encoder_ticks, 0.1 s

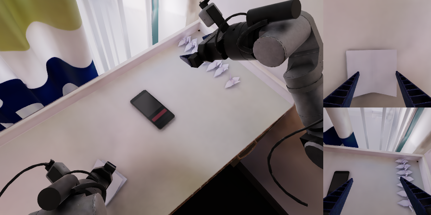R joints -27 -12 -9 -114 -14 80 -93, 534 -237 188, 80 10 -60, 13 -99 2, 103. L joints -18 29 -10 -104 36 77 51, 422 195 32, 42 -23 -88, 23 -91 35, 77. Camera 197 157 713, 39 -31 -87, -62 -78 0
1741,1917,1948,753,1890,2956,989,103,1847,2384,1940,869,2453,2926,2623,77

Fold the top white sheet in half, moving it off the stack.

1741,1917,1948,753,1890,2956,989,103,1908,2400,2008,888,2584,2849,2706,73
